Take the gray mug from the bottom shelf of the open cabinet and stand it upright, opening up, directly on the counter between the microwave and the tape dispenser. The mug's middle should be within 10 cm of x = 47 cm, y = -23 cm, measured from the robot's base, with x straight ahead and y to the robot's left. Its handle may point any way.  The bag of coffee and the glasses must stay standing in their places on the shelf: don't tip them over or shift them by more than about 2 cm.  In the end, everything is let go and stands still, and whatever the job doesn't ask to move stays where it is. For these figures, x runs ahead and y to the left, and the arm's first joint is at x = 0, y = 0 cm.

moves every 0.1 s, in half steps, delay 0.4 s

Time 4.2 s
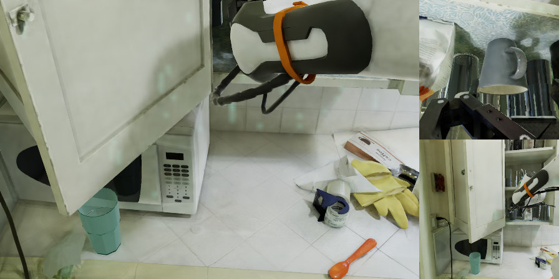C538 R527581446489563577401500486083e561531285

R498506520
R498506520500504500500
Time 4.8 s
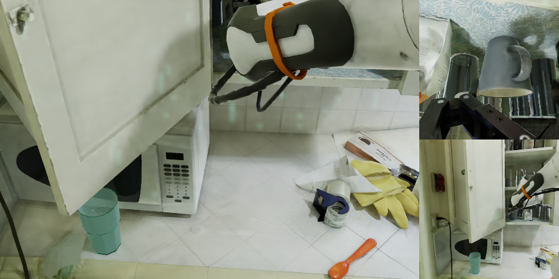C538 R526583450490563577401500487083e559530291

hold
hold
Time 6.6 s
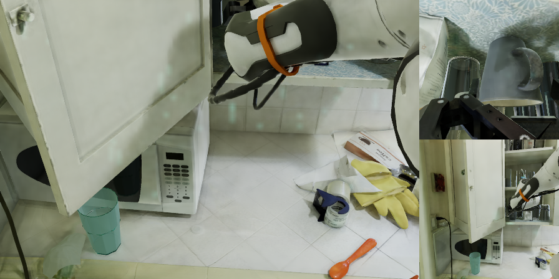C538 R525588458491564576401500489083e557529300

R500498502502498500460
R500500500502500500460
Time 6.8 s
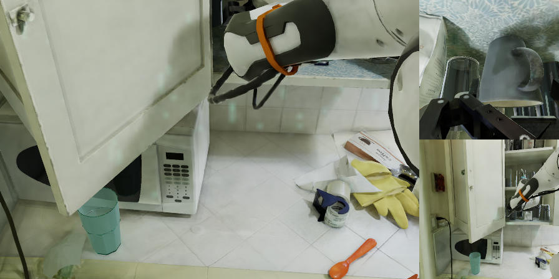C538 R525588459491564576401500489083e557529300

R500500500502500500460
R500502498500500500460
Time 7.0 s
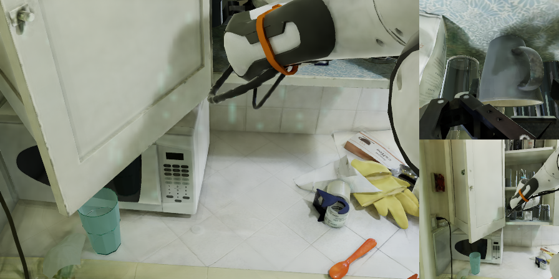C538 R525588459491564577401500489083e557529300

R500502498500500500460
R500502498500500500460
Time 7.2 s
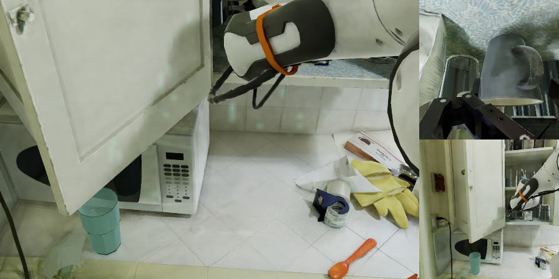C538 R525588459491563577401499489071e557529301

R500502498500500500460
R502502498500500500466
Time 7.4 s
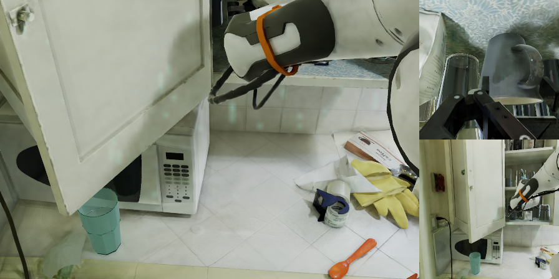C538 R525588459491563577401500489057e556529301

R500502496500500500475
R500502496500500500484
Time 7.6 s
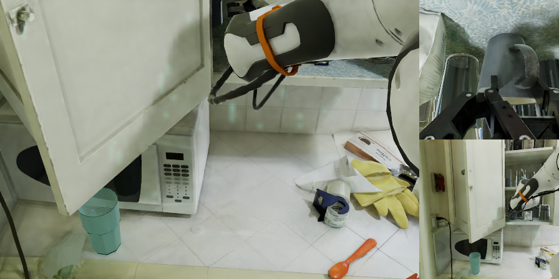C538 R525588459491563577401500489035e556529301

R500502496500500500484
R500502496500500500484
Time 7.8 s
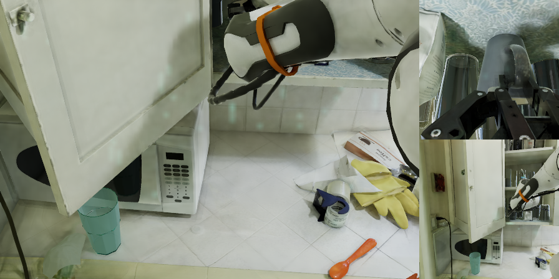C538 R525588459491563577401500489021e556529301

hold
hold
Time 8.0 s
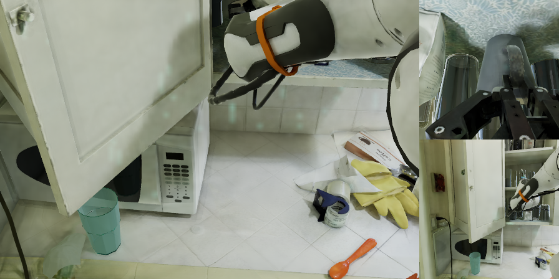C538 R525588459491563577401500489017e556529301

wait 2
R501486490
R501470484
R501470484
R501470486
R499470488
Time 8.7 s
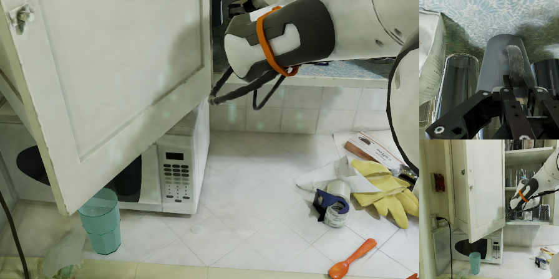C538 R525588459491563577401500489017e556529301

R499472492
R497472492
R497472494
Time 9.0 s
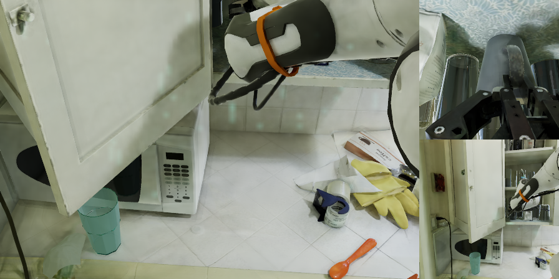C538 R525588459491563577401500489017e556529300

R497474494
R498478498
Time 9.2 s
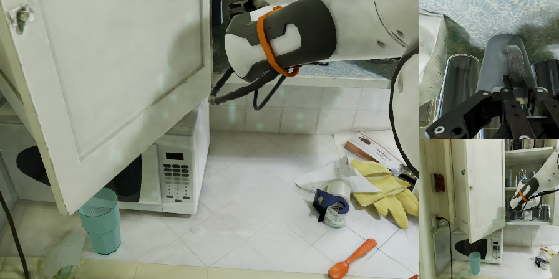C538 R525588458491563577401500489017e557529300

R500486502
R500494506
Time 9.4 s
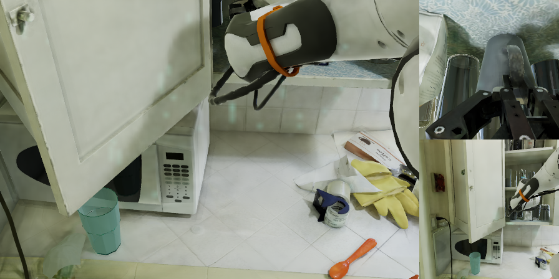C538 R525587458491563577401500489017e557529299

R499500508
R499504508
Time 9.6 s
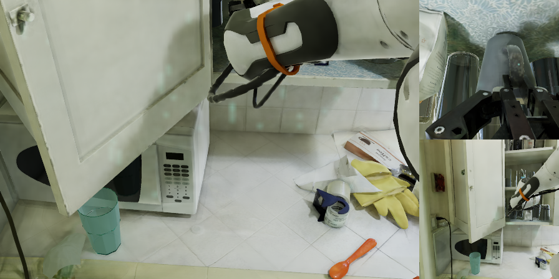C538 R525585457491563577401500489017e557529297

R498504506
R498504506
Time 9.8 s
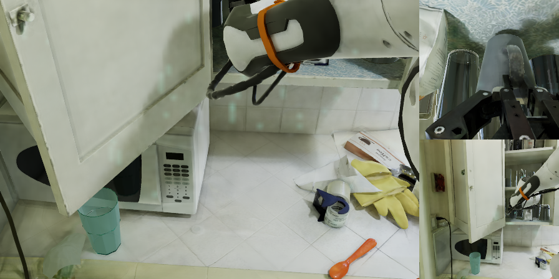C538 R525584456491563577401499489017e557529297

R498504506
R498504506
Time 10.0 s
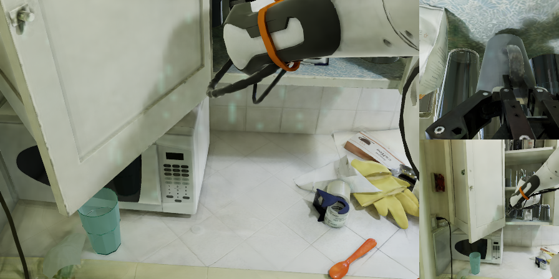C538 R525583457491563577401500489017e557529297

R498502506
R500500504
